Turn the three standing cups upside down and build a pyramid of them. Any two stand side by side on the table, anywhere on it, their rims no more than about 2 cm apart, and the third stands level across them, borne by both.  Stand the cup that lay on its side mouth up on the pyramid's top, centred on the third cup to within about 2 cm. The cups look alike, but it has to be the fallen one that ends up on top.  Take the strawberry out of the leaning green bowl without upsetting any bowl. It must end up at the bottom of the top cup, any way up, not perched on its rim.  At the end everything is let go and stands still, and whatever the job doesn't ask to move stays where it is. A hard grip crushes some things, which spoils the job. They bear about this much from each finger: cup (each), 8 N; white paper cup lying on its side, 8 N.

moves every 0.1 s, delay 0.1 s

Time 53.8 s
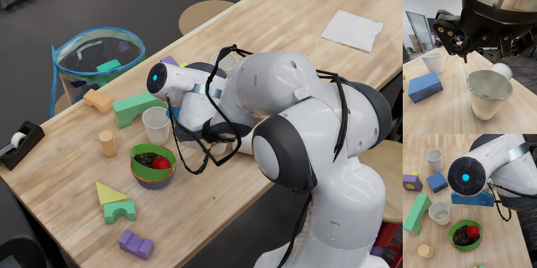C551 R523760477556575536448499585077e541648368

R503498495
R503497496
R503498497
R502498498
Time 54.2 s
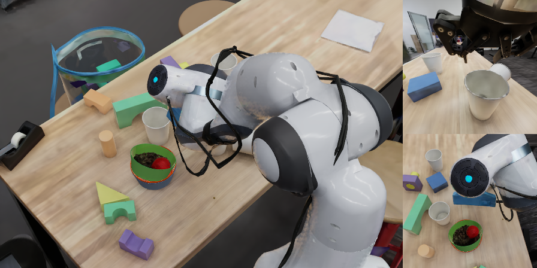C551 R524760476556574536447499585077e541648367

hold
hold
hold
hold
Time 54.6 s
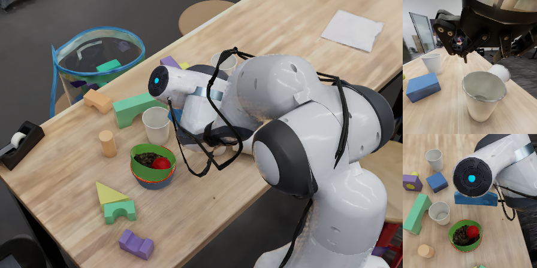C551 R524759475556574537446499584077e541647365

hold
hold
hold
hold
